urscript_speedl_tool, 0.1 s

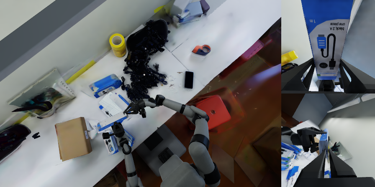R -93 973 26, -88 -13 -46, -27 -66 70, 10. L -165 971 -23, -22 -66 72, 39 -73 -56, 61. Camera 1295, 0 99 15, 100 0 0

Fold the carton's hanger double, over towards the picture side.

speedl(in_tool([0.006, -0.014, -0.068, 0.01, -0.03, 0.02]), a=5) # right
rq_move(216) # right
speedl(in_tool([0.000, 0.000, 0.000, 0.00, 0.00, 0.00]), a=5) # left
rq_move(125) # left
